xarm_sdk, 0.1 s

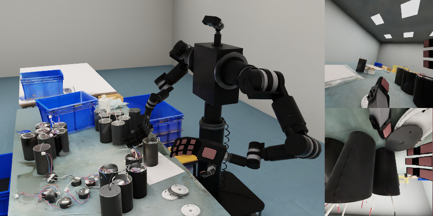R 497 -251 33, 21 28 -94, 84 45 32, 91, tips -33 87 165, 11 185 206, 4 210 182, 6 229 153. L 346 481 183, 77 -1 -63, -63 -2 -77, 122, tips -34 -91 164, 70 -223 214, 66 -250 188, 61 -267 155. Camera 950 1613 960, -32 -88 -34, -94 34 0
right.set_servo_cartesian([497.2, -250.7, 33.4, 161.2, -7.9, 120.8])
right.set_gripper_position(662)
right.move_thumb(-32.5, 87.4, 165.0)
right.move_index(11.0, 184.5, 206.4)
right.move_middle(3.7, 209.8, 182.3)
right.move_ring(5.7, 229.2, 152.6)
left.set_servo_cartesian([346.4, 481.3, 182.8, -129.3, -1.2, -89.7])
left.set_gripper_position(850)
left.move_thumb(-34.2, -91.0, 164.0)
left.move_index(69.5, -223.1, 214.2)
left.move_middle(65.8, -250.0, 188.5)
left.move_ring(61.1, -267.0, 155.2)

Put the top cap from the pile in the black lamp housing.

right.set_servo_cartesian([498.7, -247.9, 33.3, 161.1, -7.9, 120.8])
right.set_gripper_position(607)
right.move_thumb(-33.0, 88.2, 163.0)
right.move_index(2.8, 178.2, 201.0)
right.move_middle(-5.9, 201.7, 176.1)
right.move_ring(-3.7, 221.2, 147.0)
left.move_ring(60.8, -267.0, 155.1)
